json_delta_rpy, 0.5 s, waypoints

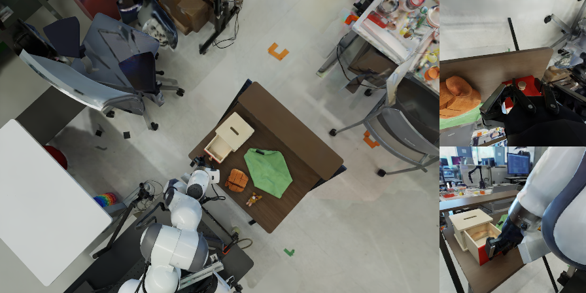R 526 285 51, 38 25 -89, -5 97 25, 55. Camera 511 167 1517, 8 9 -99, 73 -68 0

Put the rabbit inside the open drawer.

{"arm": {"position": {"x": -4.5, "y": -55.9, "z": 53.2}, "rotation": {"roll": 0.0, "pitch": -0.1, "yaw": 0.0}}}
